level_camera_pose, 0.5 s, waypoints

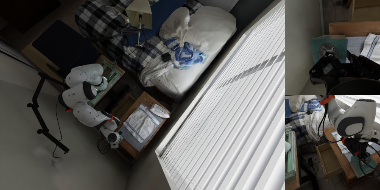R -267 1250 -151, -9 99 -11, 66 14 74, 47. Camera 1624, 0 97 24, 100 0 0
R433812212491599489566514574047

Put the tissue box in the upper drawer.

R433812213491599490565514574045
